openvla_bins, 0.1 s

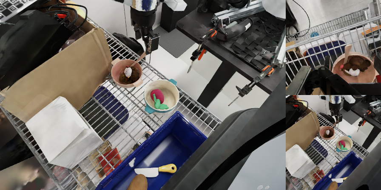R 2 -176 623, -1 45 89, 46 80 -39, 75. Camera 611, 0 -45 -89

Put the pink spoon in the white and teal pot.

128 128 128 128 128 128 215
